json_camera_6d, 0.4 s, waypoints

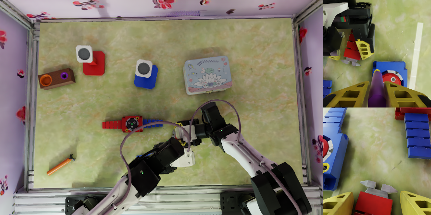R 65 111 842, -80 19 56, -16 -98 10, 47. L 43 165 741, 42 0 91, 14 99 -7, 13. Camera 862, 0 -9 -100
{"right": {"position": [0.065, 0.111, 0.842], "rotation": [-0.574, 0.007, -0.819, -0.161, -0.981, 0.104], "gripper": 0.047}, "left": {"position": [0.043, 0.165, 0.741], "rotation": [0.898, -0.154, -0.412, 0.140, 0.988, -0.065], "gripper": 0.013}}

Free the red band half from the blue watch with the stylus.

{"right": {"position": [0.066, 0.111, 0.843], "rotation": [-0.575, 0.011, -0.818, -0.162, -0.982, 0.101], "gripper": 0.046}, "left": {"position": [0.042, 0.171, 0.741], "rotation": [0.896, -0.157, -0.414, 0.133, 0.987, -0.086], "gripper": 0.000}}
